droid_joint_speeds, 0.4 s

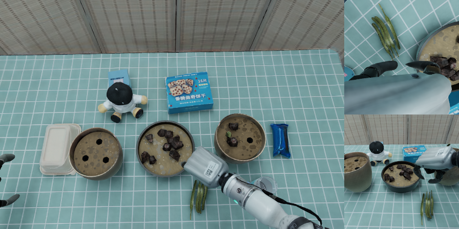R joints 28 -81 34 -110 -42 19 -80, 347 -101 91, -1 2 -100, 59 81 1, 15, tips 2 106 116, -8 124 141, -13 84 77, -31 89 70, -47 89 61. L joints -7 -65 -4 -90 87 83 7, 334 414 173, 46 -36 -81, 88 4 48, 96, tips -1 70 144, 10 156 152, 17 85 87, 30 82 75, 47 84 65. Camera 220 -23 861, 39 0 -92, -3 -100 -1

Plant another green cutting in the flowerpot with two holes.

[-0.39, -0.45, 0.22, 0.37, -0.39, -0.61, -0.28, 0.87, 0.000, 0.000, 0.000, 0.000, 0.000, 0.000, 0.000, 0.000, 0.000, 0.000, 0.000, 0.000, 0.000, 0.000, 0.000, 0.00, 0.00, 0.00, 0.00, 0.00, 0.00, 0.00, 0.01, 0.000, 0.000, 0.000, 0.000, 0.000, 0.000, 0.000, 0.000, 0.000, 0.000, 0.000, 0.000, 0.000, 0.000, 0.000]
